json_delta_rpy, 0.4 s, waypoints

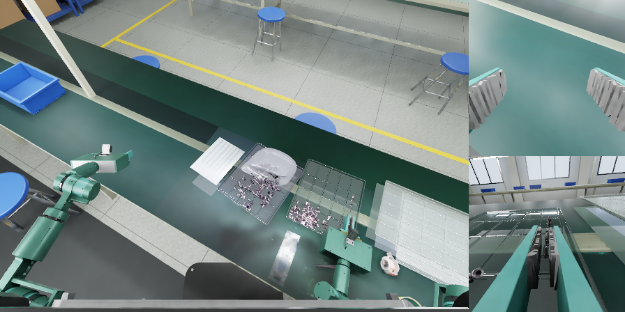R 325 -433 24, 89 -43 -12, -44 -90 -7, 8. L 563 454 105, 76 -2 -65, -1 -100 2, 80. Base. Camera 61 -2 842, 56 0 -83, 0 -100 0

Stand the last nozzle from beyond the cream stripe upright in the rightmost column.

{"right": {"position": {"x": 1.1, "y": 0.1, "z": 0.1}, "rotation": {"roll": 0.0, "pitch": -0.3, "yaw": 0.0}, "grip": 0.32}, "left": {"position": {"x": 0.0, "y": 0.1, "z": 0.0}, "rotation": {"roll": 0.0, "pitch": 0.1, "yaw": 0.0}}}
